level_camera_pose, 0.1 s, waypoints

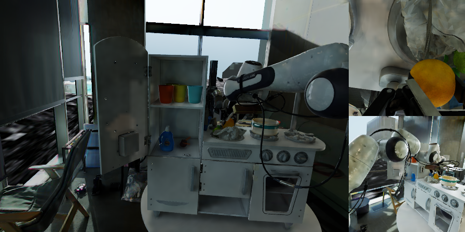R 288 262 1014, -11 88 46, -98 -1 -20, 53. Camera 313, 1 22 98, 100 -3 0
R572565504489588546402499480053

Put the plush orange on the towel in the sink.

R572568504490588546402499480013
